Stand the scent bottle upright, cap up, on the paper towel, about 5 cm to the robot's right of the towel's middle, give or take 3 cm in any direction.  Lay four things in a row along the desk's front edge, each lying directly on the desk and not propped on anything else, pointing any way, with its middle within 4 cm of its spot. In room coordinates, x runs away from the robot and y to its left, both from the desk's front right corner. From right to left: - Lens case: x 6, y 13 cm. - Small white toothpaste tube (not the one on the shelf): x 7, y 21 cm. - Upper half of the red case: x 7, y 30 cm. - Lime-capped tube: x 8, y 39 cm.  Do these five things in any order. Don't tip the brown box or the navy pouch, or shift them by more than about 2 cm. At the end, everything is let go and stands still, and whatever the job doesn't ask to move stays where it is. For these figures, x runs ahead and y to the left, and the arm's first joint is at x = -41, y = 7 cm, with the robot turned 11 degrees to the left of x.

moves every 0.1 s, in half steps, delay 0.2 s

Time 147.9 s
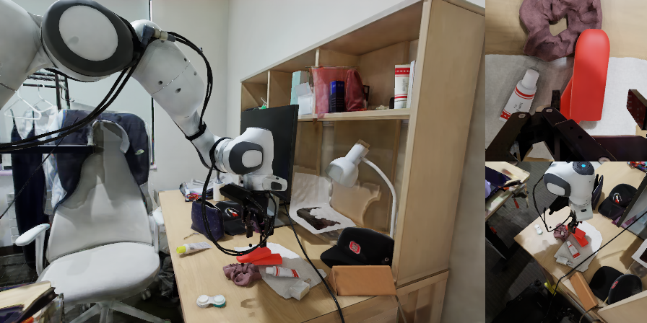C508 R513589423500600499446501584068e434466355

hold
hold
hold
hold
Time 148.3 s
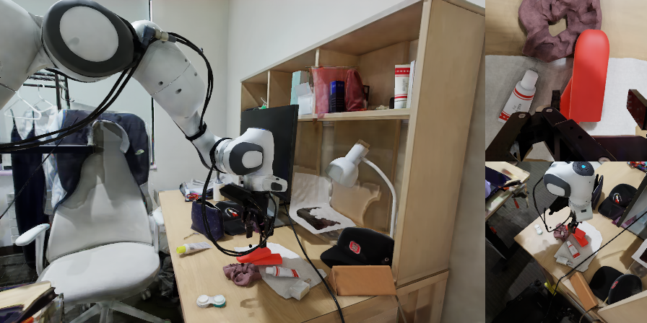C508 R513589423500600500445500584068e434466355

hold
R507522503500506498500
R512546508500512498500
R509564504500512498500
R509576502500510498500
R509558502501508496500
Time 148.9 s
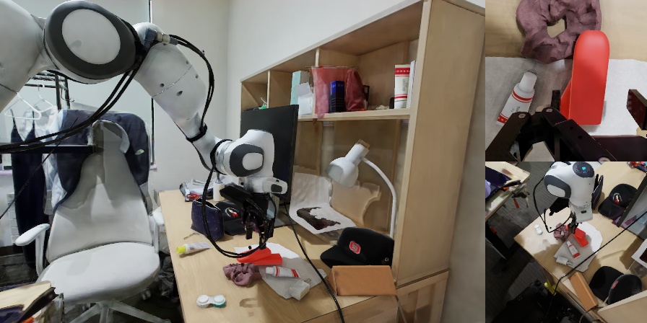C508 R513593423499600499447500585068e436468356

R511534502501508496500
R513512503501508494500
R513498503501508494500
R513496503501508494460
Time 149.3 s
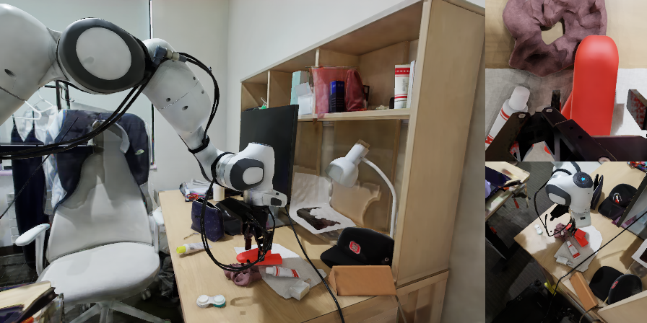C508 R512600423497600499447499585068e438472357

R511498502501506494460
R508500498499506494460
R503502497499504496460
R500502498497502497460
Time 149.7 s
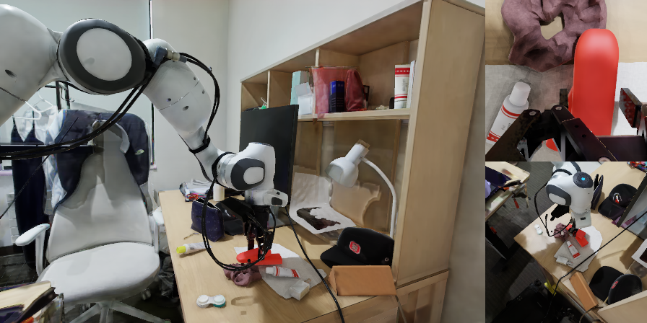C508 R514599424499600500449499586045e438472357

R498502498498500498460
R495490497498498498460
R497478497500498500460
R495460497
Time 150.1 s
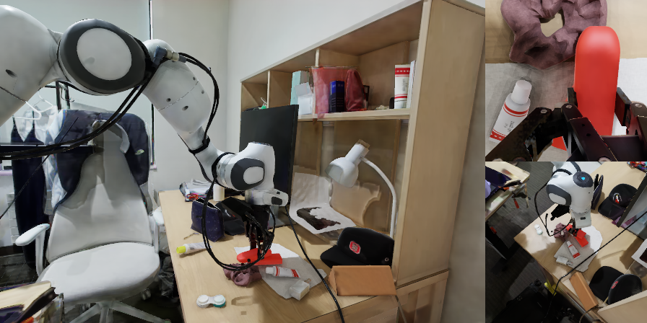C508 R514599424500600500450500587040e438472358

R495442495
R484436493
R473436488
R468454487
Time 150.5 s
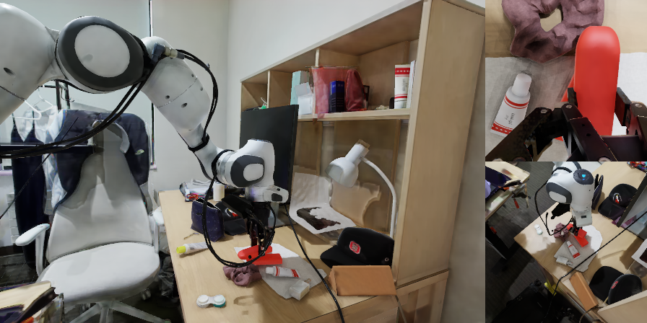C508 R516595425502600501450500587040e436470357

R468470485
R472482486
R475488487497500505490
R477490489
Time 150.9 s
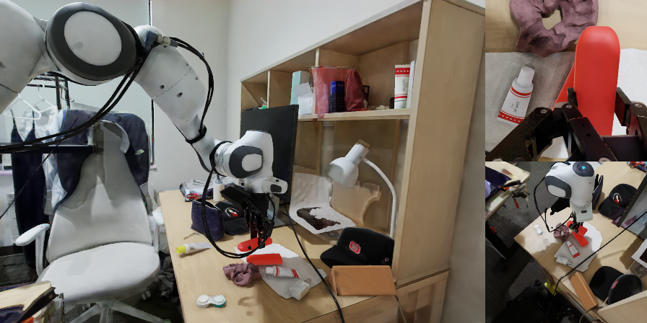C508 R514591425503600501450501587040e434467356

R479488490
R484488491
R488488494
R493492497
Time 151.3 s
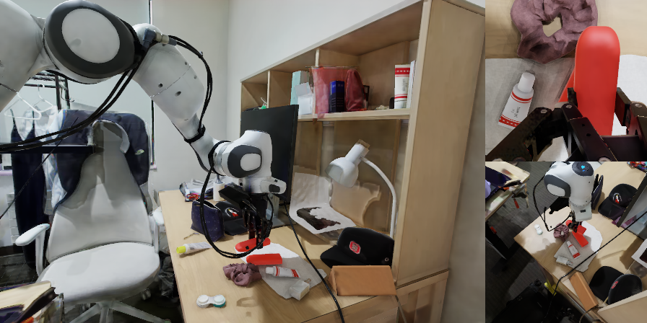C508 R513590424501600500450501587040e434466356

R496498499
hold
R502504500
R504504501
